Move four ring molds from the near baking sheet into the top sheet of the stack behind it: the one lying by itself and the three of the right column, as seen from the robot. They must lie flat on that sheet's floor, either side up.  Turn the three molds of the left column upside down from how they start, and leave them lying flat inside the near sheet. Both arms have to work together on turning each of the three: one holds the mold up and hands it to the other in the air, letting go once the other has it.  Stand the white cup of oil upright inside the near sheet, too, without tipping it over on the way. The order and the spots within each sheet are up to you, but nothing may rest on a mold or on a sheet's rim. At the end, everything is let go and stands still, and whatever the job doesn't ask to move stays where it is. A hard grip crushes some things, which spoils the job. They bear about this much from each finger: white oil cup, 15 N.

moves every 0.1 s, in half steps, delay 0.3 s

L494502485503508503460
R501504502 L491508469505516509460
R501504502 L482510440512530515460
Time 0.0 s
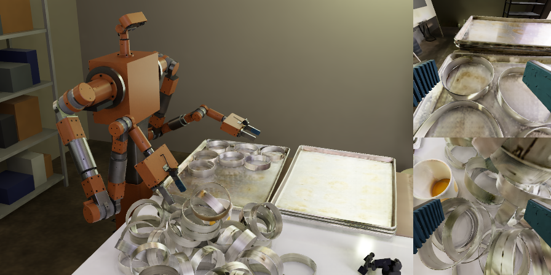C520 R482677584554582480465500406088e422691594 L568688763588536468467498406088e441700814

L473514416518542519465
L473512405520550520478
L473514403522552520490
L475510409521548518500
L474510412520546520500
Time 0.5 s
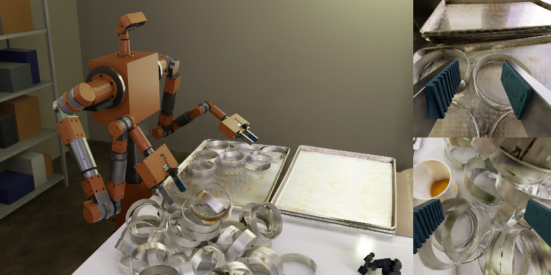C520 R482677584554582480465500406088e422691594 L563692749572551452444501417039e458699822

L483504436514534514500e613462494
L494500460509522507500e573472494
L496504482506510504500
L500498496
hold
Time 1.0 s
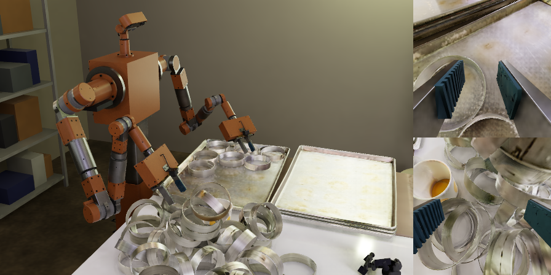C520 R482677584554582480465500406088e422691594 L556695728540569440417501445033e491691826

hold
L500528500
L500554500
L499566503
L498562501
L496552501
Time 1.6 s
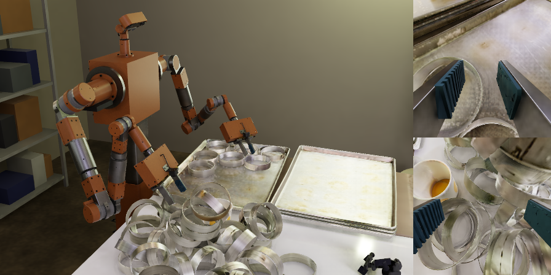C520 R482677584554582480465500406088e422691594 L556698726538570439415501447033e493690826

L496544501
L498524501
L498508501
hold
hold
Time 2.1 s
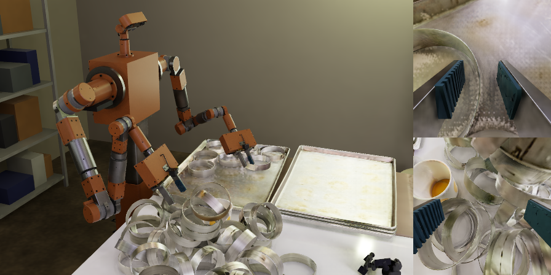C520 R482677584554582480465500406088e422691594 L556712726538570440415500447033e485692828

L500500500501500502467
L500500500501500502467
L502500499500500500477
L500500500500500500489
hold
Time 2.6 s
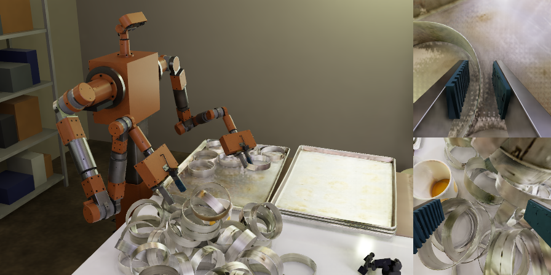C520 R482677584554582480465500406088e422691594 L556713727537571440415500447017e485693828

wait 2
L500482500
L500464500
L506430493
L508406488
L515422484
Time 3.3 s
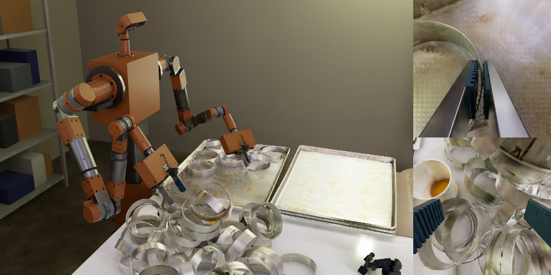C520 R482677584554582480465500406088e422691594 L556710727537571441415500447005e487692827

L518450480
L510478488
L502492495
hold
hold
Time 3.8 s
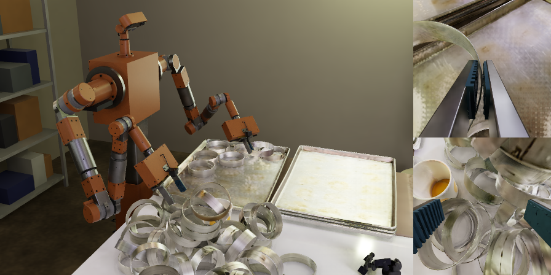C520 R482677584554582480465500406088e422691594 L559694724538571440415500447005e499689822

hold
L514500486
L526498471500496500496
L551492441499492498496
L568490417497490499496
L577488408498488501496
L577492408500486500496
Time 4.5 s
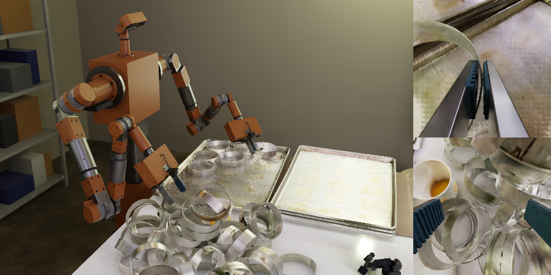C520 R482677584554582480465500406088e422691594 L563694719538571441416500445005e502688816

L578488405499486498496
L578488405500488500496
L578488405500488500496
L577486403499488498496
L575488404497488499496
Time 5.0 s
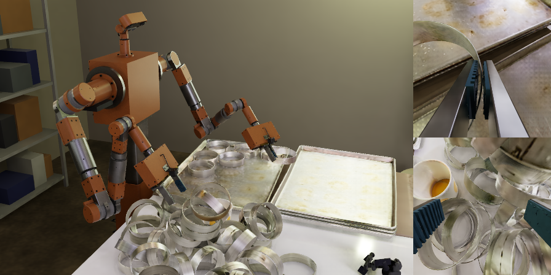C520 R482677584554582480465500406088e422691594 L583692696545571446424500435005e513683790

L578488405498488501496
L579488407500486500496
L578486405499484498496
L571512410500488500496
L567532416500490500496
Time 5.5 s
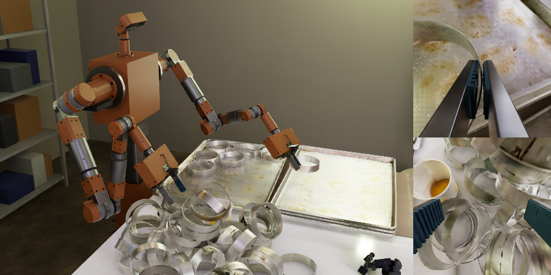C520 R482677584554582480465500406088e422691594 L604691671552571452432500427005e521668764

L540554451500494500496
L509564479
L502552495
L500538500
L499514498
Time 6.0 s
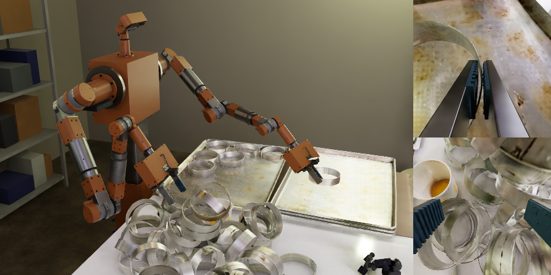C520 R482677584554582480465500406088e422691594 L619698651556570456439499421005e524647743

hold
hold
hold
L501498502500500500528
L500494500500500500528
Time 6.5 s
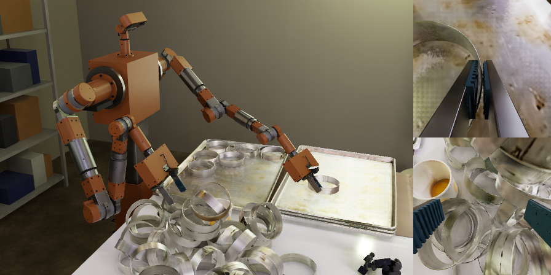C520 R482677584554582480465500406088e422691594 L620706652556570456439499421005e524647741

L500470500500500500520
L500448500500500500508
L478432532500508500500
L454430566502514499500
L436466592499524498500
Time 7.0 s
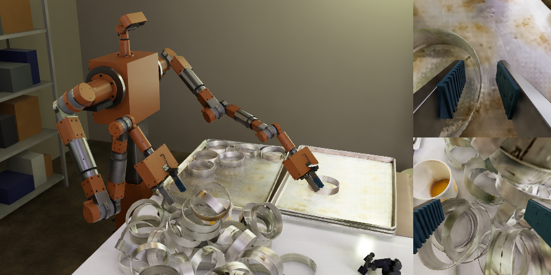C520 R482677584554582480465500406088e422691594 L619702652556571457439500421031e524649744

L426500606500530500500
L423512614500530500500
L425512613499530498500
L425514615502528499500
L423512614502528499500
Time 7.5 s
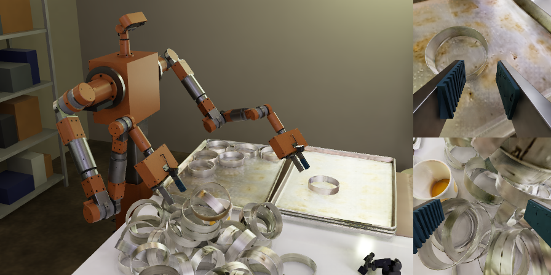C520 R482677584554582480465500406088e422691594 L605690672547570446425500434031e523667767

L425510613502528499500
L423512616502528499500
L423510614502528499500e463512625
L423512616502528499500e460504623
L425510613500528500500
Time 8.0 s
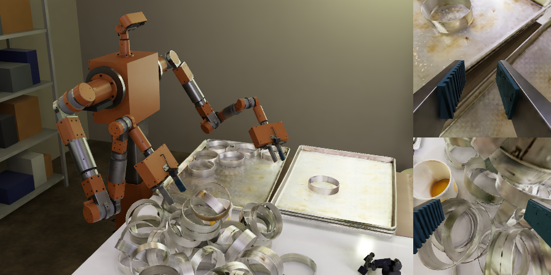C520 R482677584554582480465500406088e422691594 L584693700531570436410500457031e518678802

L423512616502528499500
L424512611504526499500
L422512612502528499500
L442508585502522499500
L465508560503512501500
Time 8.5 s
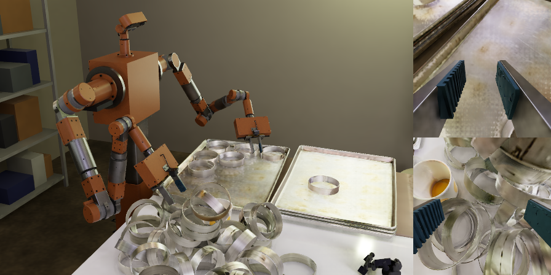C520 R482677584554582480465500406088e422691594 L563695729513570430402501483031e508677834

L483504528502506499500
L495502508
hold
hold
hold
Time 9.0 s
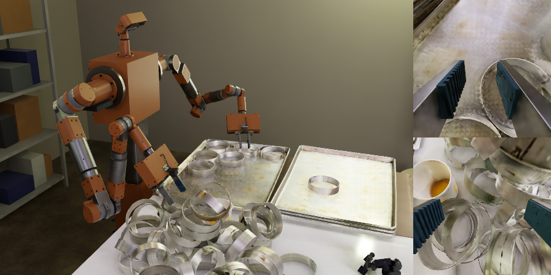C520 R482677584554582480465500406088e422691594 L552696745503571430400501496031e500671852

L501514502
L501530502
L501548502499500503500
L499562503
L499554503
L498540501
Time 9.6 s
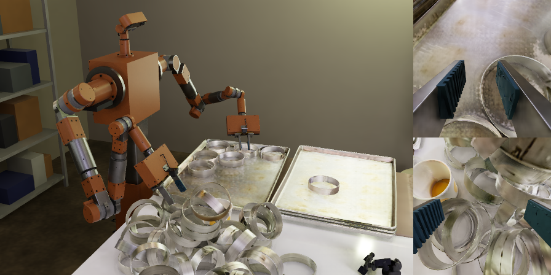C520 R482677584554582480465500406088e422691594 L552700746503571429400501496031e499672852

L498530501
L498528501
L500516500
L497504499
hold
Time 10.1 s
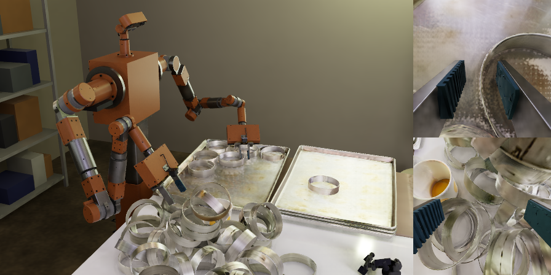C520 R482677584554582480465500406088e422691594 L552711746503570429400500496031e494676851

hold
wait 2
L500500500500502500468
L500500500500502500468
L501500502500500500478
L500500500500500500490
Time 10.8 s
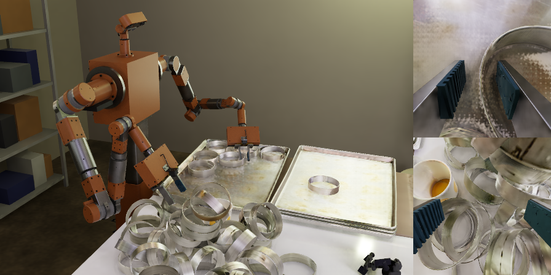C520 R482677584554582480465500406088e422691594 L552713746503571429400500496027e494676850

L500500500500500500495
L500498500500500500495
L500500500500500500495
L500482500
L500464500
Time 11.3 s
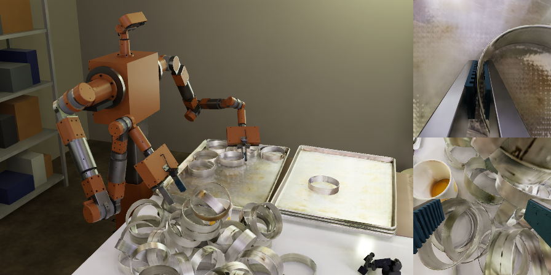C520 R482677584554582480465500406088e422691594 L552713746503571429400501497005e494676851

L508434497
L513408495
L520424490
L524454489
L514478493
L503492497
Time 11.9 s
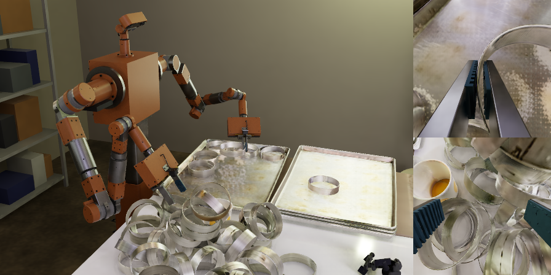C520 R482677584554582480465500406088e422691594 L553699745502571429400500497005e500672851

L500500500
hold
L521498492500494500495
L539496484500488500495
L577492467500474500495
L607490456500464500495
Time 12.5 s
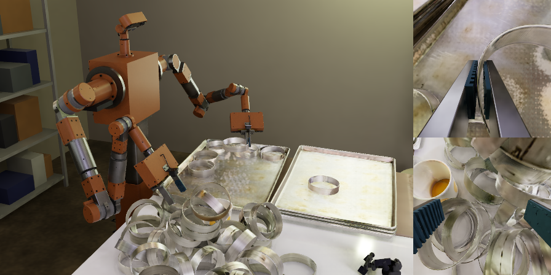C520 R482677584554582480465500406088e422691594 L556695744503571429400500496005e505670849

L615486449497464499495
L617486448497464499495
L619486447498462501495
L618486445500462500495
L617486446499462498495
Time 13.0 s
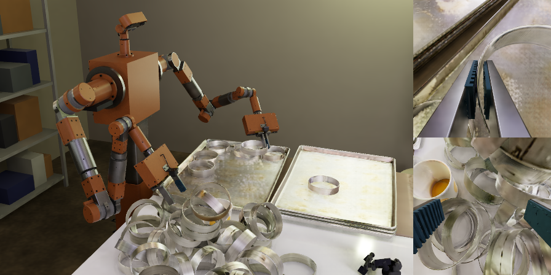C520 R482677584554582480465500406088e422691594 L581693735522571433405500469005e513673834

L617484446497464499495
L617486446498462501495
L617486446500460500495
L606504448500464500495
L600522452497466499495
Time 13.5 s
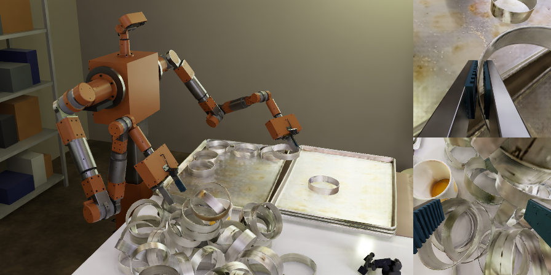C520 R482677584554582480465500406088e422691594 L613691723545571445423500436005e524672809

L561554469498480501495
L522578483
L507562495
L500542500
L497520499
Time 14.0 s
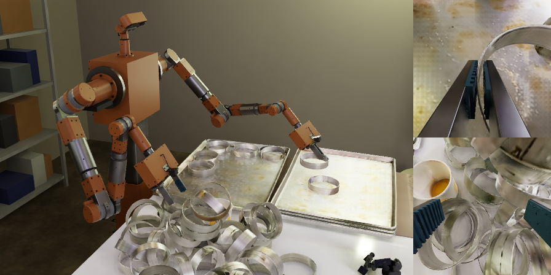C520 R482677584554582480465500406088e422691594 L636698712558570459442500418005e530665786

L500506500
L500500500
hold
hold
L500498500500500500527
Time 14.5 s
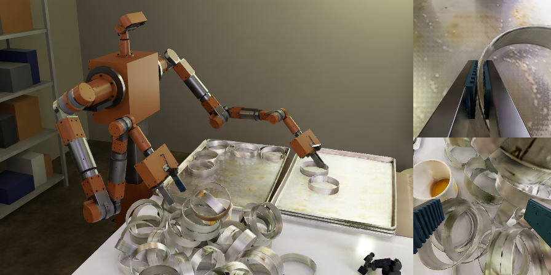C520 R482677584554582480465500406088e422691594 L637706712558570459443500418005e529667785

L500496500500500500527
L500474500500500500520
L500454500500500500508
L471434509499504498500
L441424520499506498500
L410458529500524500500
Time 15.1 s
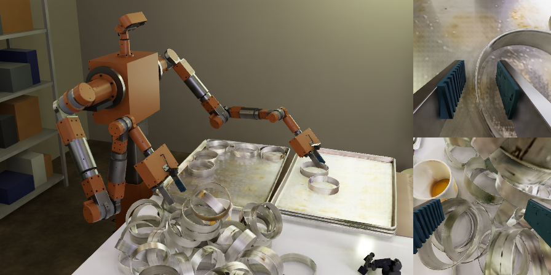C520 R482677584554582480465500406088e422691594 L636703712558571459442500418031e529667786

L387492535500540500500
L382510544502538499500
L380510544502534499500
L377512543502534499500
L379512543502534499500
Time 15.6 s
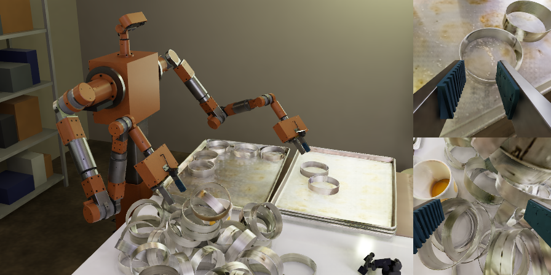C520 R482677584554582480465500406088e422691594 L615691717548570447427500432031e525672802

L379512543500532500500
L377510543500532500500
L377510543502534499500
L379510543502534499500e451500574
L377512541503532501500e447496571
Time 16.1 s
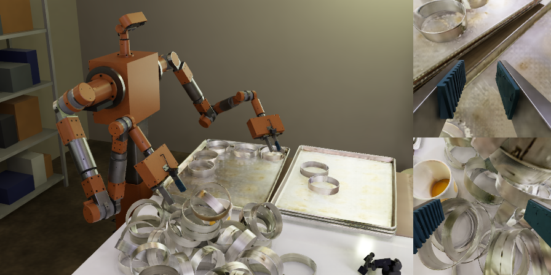C520 R482677584554582480465500406088e422691594 L583693727530570435409500459031e513677826

L376512540501532502500
L377510543500534500500
L377510543502534499500
L379510543502532499500
L380510540502532499500
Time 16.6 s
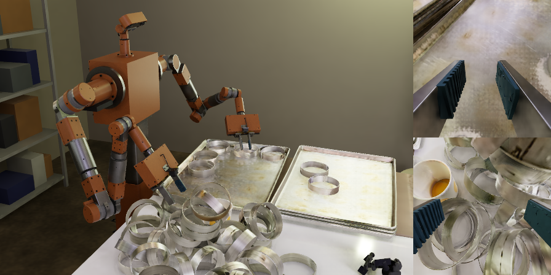C520 R482677584554582480465500406088e422691594 L550695738508570429401501489031e500675846

L411510531503524501500
L439506520501516502500
L472502510500508500500
L493502505
hold
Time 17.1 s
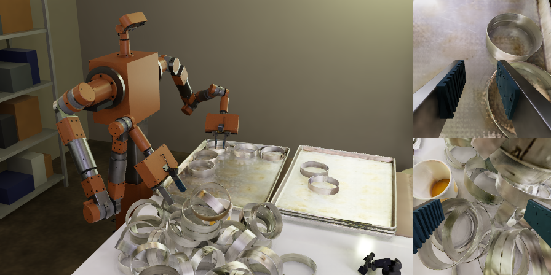C520 R482677584554582480465500406088e422691594 L522697747489570430401501516031e489670860

hold
L501526502
L501550504
L500560504
L500560504501498502500
L499550503
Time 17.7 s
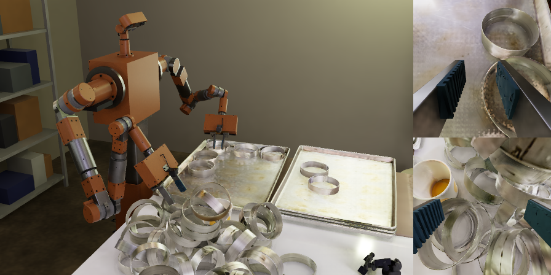C520 R482677584554582480465500406088e422691594 L520700748488570430402502518031e487670861

L498540501
L497522499
L498506501
hold
hold
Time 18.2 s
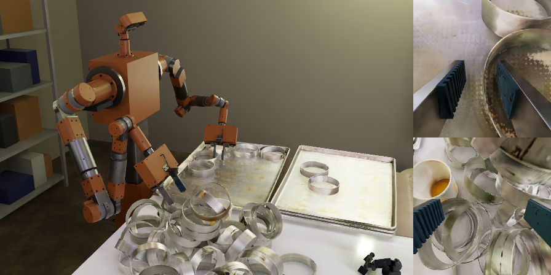C520 R482677584554582480465500406088e422691594 L521713749488571430402501517031e481674860

L500500500500500500468
L500500500500500500468
L499500498500500500478
L500500500500500500490
L500500500500500500495
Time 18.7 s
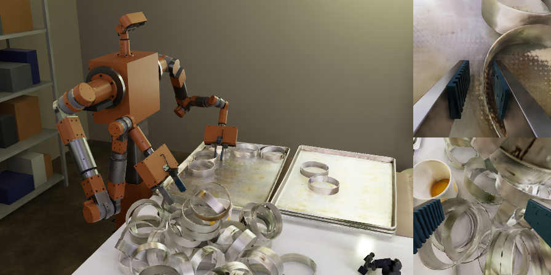C520 R482677584554582480465500406088e422691594 L521713749488571430402500517016e481674860

L500500500500500500495
L500500500500500500495
L500482500
L500464500
L506434498
L514408497
L522426496
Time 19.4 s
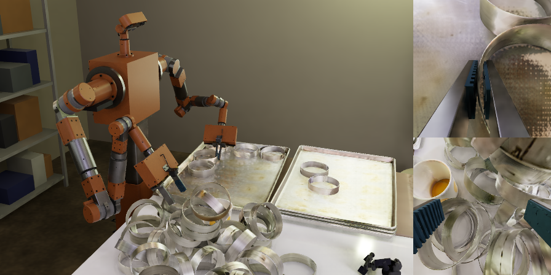C520 R482677584554582480465500406088e422691594 L520711748488571430402500518005e482673860

L526454497
L515480499
L506494498
hold
hold
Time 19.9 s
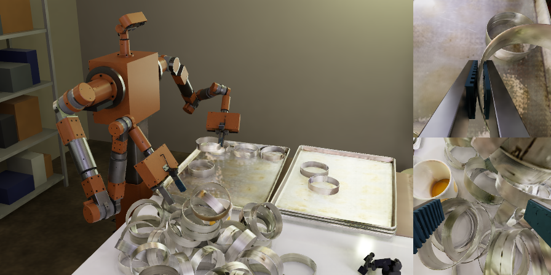C520 R482677584554582480465500406088e422691594 L524695748488571430402501518005e491668861

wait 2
L523498500500494500495
L546498498500488500495
L587494493500476500495
L621492492500468500495
L633490489499466498495
L634490489499466498495
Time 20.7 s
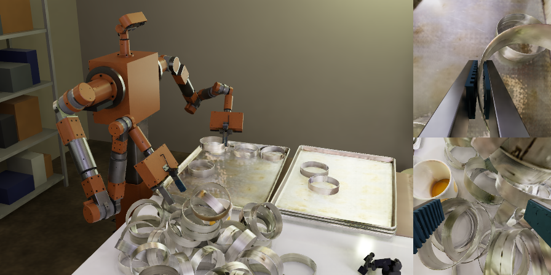C520 R482677584554582480465500406088e422691594 L531695747492571430401500511005e494668859

L634488489498466501495
L634488489498466501495
L634488489499464498495
L633488489499464498495
L632488487500466500495
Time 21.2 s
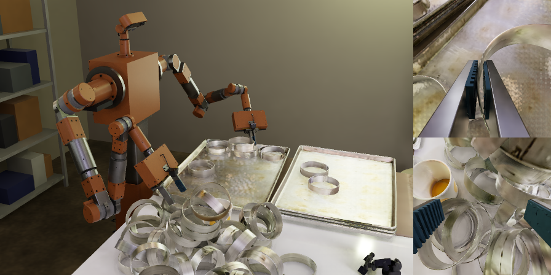C520 R482677584554582480465500406088e422691594 L567693746515571431402500478005e505670848

L634488487500466500495
L634486487497466499495
L632488487497466499495
L632488487500466500495
L631486486500466500495
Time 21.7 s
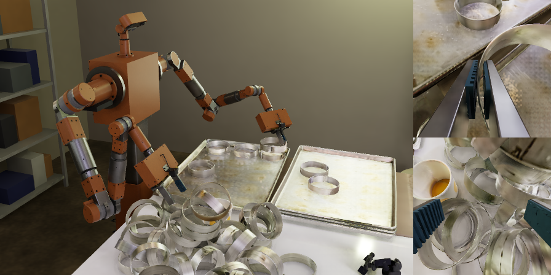C520 R482677584554582480465500406088e422691594 L603691744538571440415500447005e518670832

L629486486497466499495
L634488487498464501495
L626504488500464500495
L619514486499466498495
L572552486500482500495
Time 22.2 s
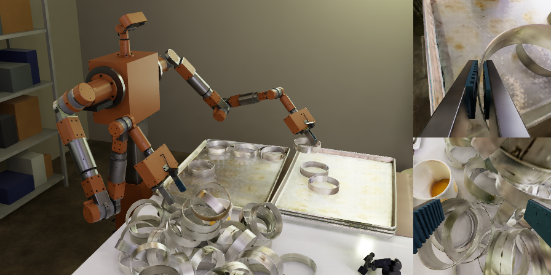C520 R482677584554582480465500406088e422691594 L639689742555571456438500422005e531663810

L531578491
L510566498
L502542499
L501518497
L499504498
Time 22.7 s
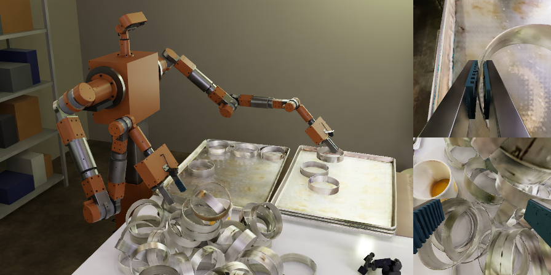C520 R482677584554582480465500406088e422691594 L659701741563571467453501412005e539654793

hold
hold
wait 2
R506500521500494500460 L500496500500500500515
R512500543501488497460 L500494500500500500515
R522500582500476496460 L500476500500500500510
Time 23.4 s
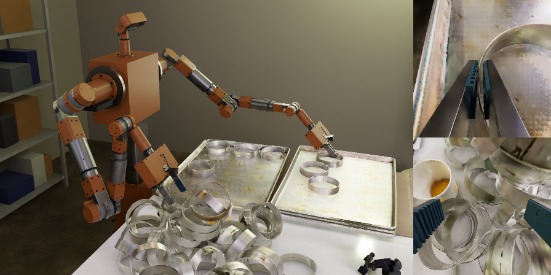C520 R482677584554582480465500406088e422691594 L659705741563571467453501412005e539654792

R530500617500468496466 L500456500
R534500626502466495478 L467436504500504500500
R533500631502464495490 L433426510501506502500
R532500631500464496500 L401462520504512505500
R532500631500464496500 L381498523507518506500
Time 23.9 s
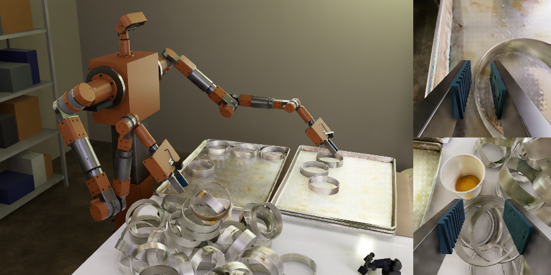C520 R487678604558581491483502402039e425693603 L658697740562571466452500412019e538654794

R532502631502462495500 L372516524507520506500
R532506631502462495500 L374514523505518507500
R531512629502460495500 L372514524505516507500
R531516629502458495500 L374514521504516505500
R528522628500464496500 L374516521507518506500
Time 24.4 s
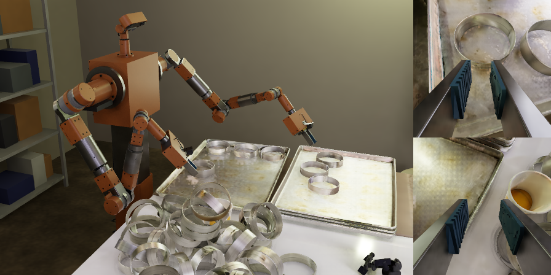C520 R496677638562577513517503401033e429694618 L629691744554575461441501420019e529666811

R528524626500466496500 L372514524507518506500
R526530623500466496500 L378512522504516505500e444530544
R527534624501468497500 L375514521505516507500e443528542
R527538624501466497500 L407510513504512505500
R527542624500464496500 L438508512503508503500
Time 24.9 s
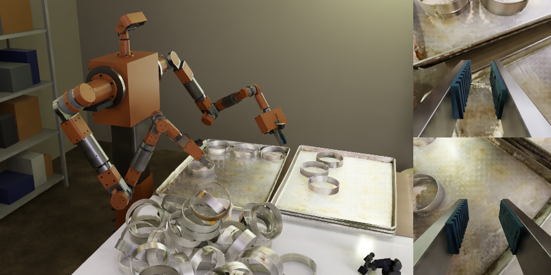C520 R505682672558574535550502413033e428696630 L596694750543579457428501430019e515675827

R527546620500466496500 L470504507
R527544618500466496500 L494502502
R517534587501474497500
R511522558502484499500
R506510528500492500500
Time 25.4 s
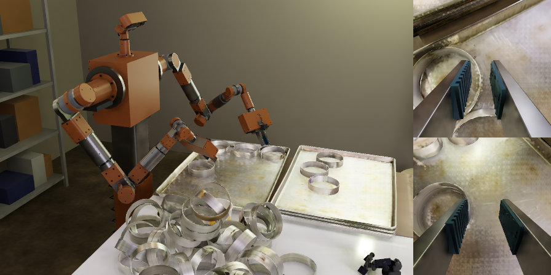C520 R513693705547571552575500433033e429695638 L578695752537582456423500437019e507678834

R503502508
hold
hold
hold
R499524503
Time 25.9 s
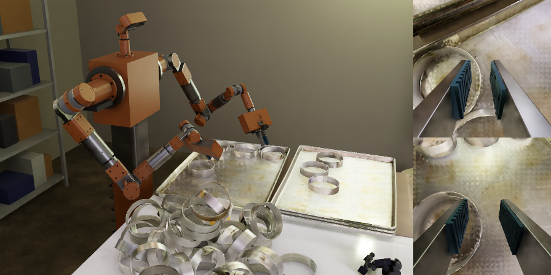C520 R515698715541571557581500442033e431694641 L578695752537582456423500436019e507678834

R498550507
R496562508500500500500
R498562505
R496552501
R497542499
R499522498
R497508499
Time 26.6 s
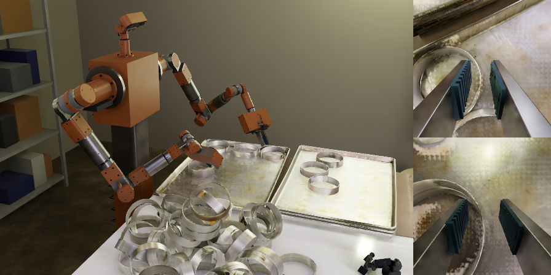C520 R516709717542570557581499442033e426696641 L578696752537582456423500436019e507678834

hold
hold
hold
hold
R500500500500500500467
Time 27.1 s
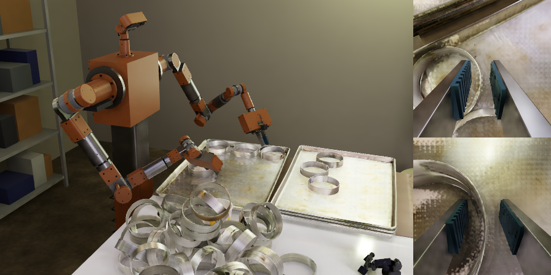C520 R515714717541571557581500442033e423697640 L578696752537582456423500436019e507678834

R500500500500500500467
R502500499500500500477
R500500500500500500489
R500500500500500500495
R500500500500500500495
R500500500500500500495
